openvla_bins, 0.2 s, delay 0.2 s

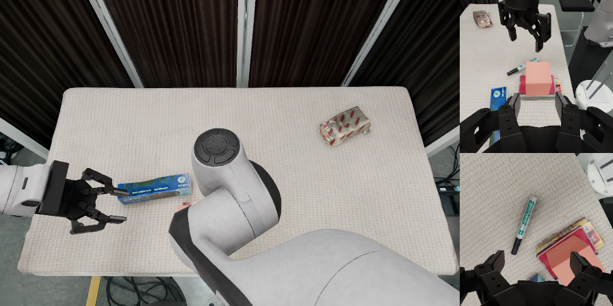R -20 119 739, 0 40 92, -56 76 -33, 84. L -243 118 655, 77 26 59, 1 91 -41, 46. Camera 872, 0 -39 -92

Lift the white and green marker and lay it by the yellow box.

131 127 129 128 131 133 139 128 128 128 128 128 128 138
